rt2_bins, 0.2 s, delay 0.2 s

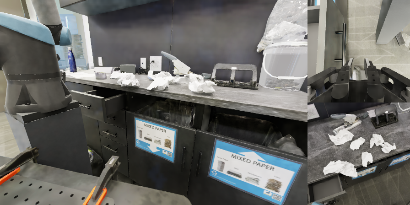R 169 280 -8, 12 -35 -93, -99 1 -13, 22. Camera -152 -470 150, 83 46 -32, 49 -87 2

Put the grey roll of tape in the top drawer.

0 169 136 143 140 121 82 189
